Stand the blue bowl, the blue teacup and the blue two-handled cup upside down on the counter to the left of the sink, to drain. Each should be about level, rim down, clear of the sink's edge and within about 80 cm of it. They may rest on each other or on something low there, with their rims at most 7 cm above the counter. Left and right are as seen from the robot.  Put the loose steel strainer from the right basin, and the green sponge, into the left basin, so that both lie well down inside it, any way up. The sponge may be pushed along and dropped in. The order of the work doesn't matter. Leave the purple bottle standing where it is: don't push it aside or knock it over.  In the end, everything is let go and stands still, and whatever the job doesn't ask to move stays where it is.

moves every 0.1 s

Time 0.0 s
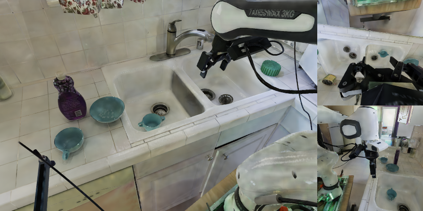C545 R543614400492599512413499451088e589539280

R504509511498497499500
R508518522496494497500
R510519526496493497500
R513525532495490496500
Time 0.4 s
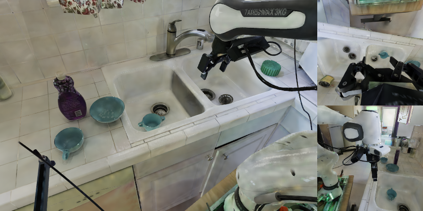C545 R545619403493599509415498447088e587537284

R515528535494487495500
R517531537494485494500
R513524530495488495500
R513526530495487495460
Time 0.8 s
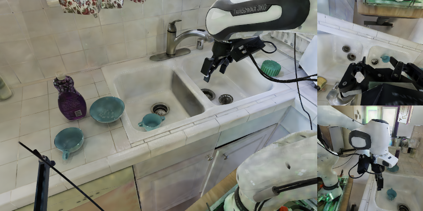C545 R549627410496600503421498439088e584533295

R514527531496486494460
R516531533496484494460
R514525528497487495460
R515527528497486495468
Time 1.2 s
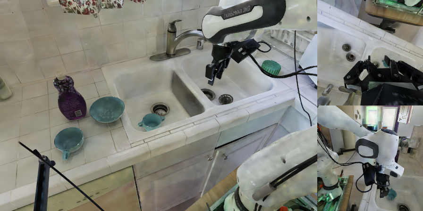C545 R554636418500600498430499429050e579531308

R516528529498485495478
R518532532498484495487
R515525527498487496500
R516527527499486496500
